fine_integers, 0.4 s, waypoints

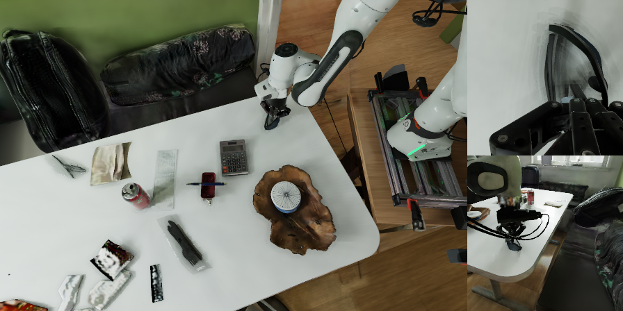R 495 -113 13, -2 3 -100, -91 41 3, 0. Camera 630 518 878, 3 -45 -89, -100 -6 0
49514,-11336,1292,16989,-26389,-539,0

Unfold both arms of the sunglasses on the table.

47563,-10149,1787,16794,-26499,-123,19
